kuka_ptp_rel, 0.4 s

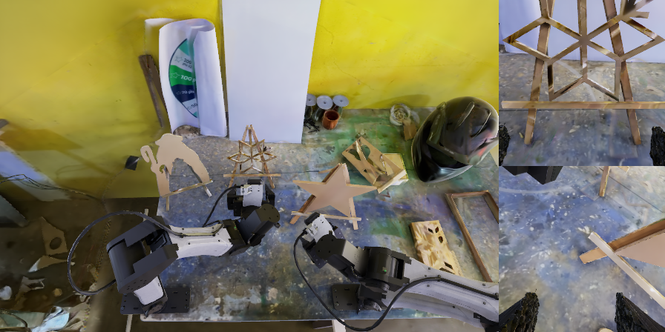R joints 69 39 31 -40 28 17, 152 -140 140, 65 37 -66, 60 -79 14, 53. L joints -63 98 47 16 -58 -30, 305 25 127, 95 -1 -32, -2 -100 -2, 93. Camera -101 25 955, 51 0 -86, -2 -100 -1

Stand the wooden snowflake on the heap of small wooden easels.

END
